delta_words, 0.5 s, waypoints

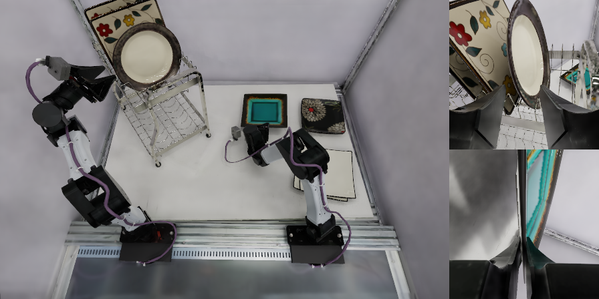R 177 916 638, 15 37 91, -6 -92 39, 6. L -351 510 543, 64 -21 74, 77 16 -62, 44. Camera 969, -1 87 49, 100 1 0

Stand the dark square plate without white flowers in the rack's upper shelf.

R left 6 up 55 near 4 tipaway 8 ccw 1 tipleft 4 close 6 L right 15 up 5 near 13 tipnear 2 cw 1 tipright 1 open 1
